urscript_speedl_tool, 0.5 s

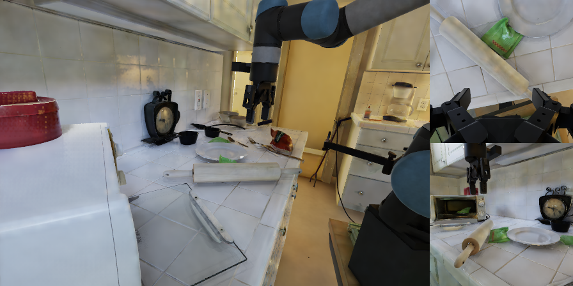R 133 119 615, -1 100 -1, 63 1 78, 85. Camera 317, 2 31 95, 100 -6 0

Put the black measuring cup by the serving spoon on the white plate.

speedl(in_tool([0.181, 0.168, 0.092, 0.00, 0.01, -0.05]), a=5)
rq_move(0)
